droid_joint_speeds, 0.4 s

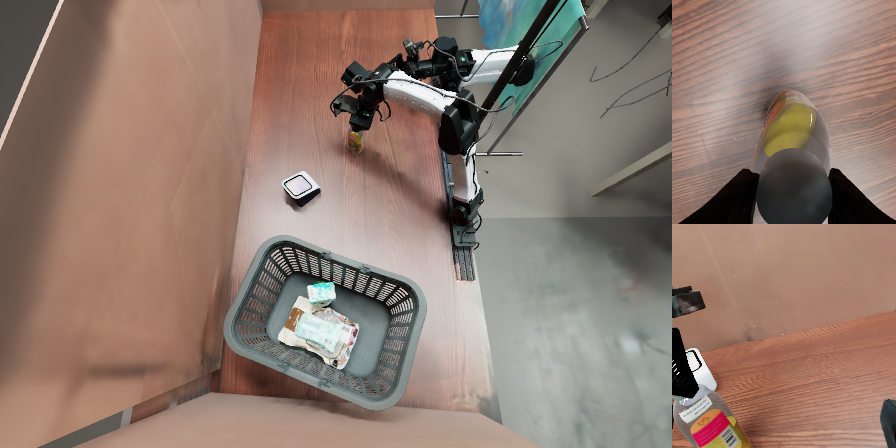R joints 7 0 0 -3 -2 18, 243 -213 201, 99 17 -3, 15 -94 -31, 99. L joints -40 118 107 -64 -2 -25, 350 -47 154, 21 -14 -97, -28 -96 7, 30. Camera 411 651 1072, 1 -35 -94, -100 0 -1

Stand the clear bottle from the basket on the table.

[0.00, 0.00, 0.00, 0.00, 0.00, 0.00, 0.04, 0.00, 0.00, 0.01, 0.01, -0.01, -0.01, 0.71]
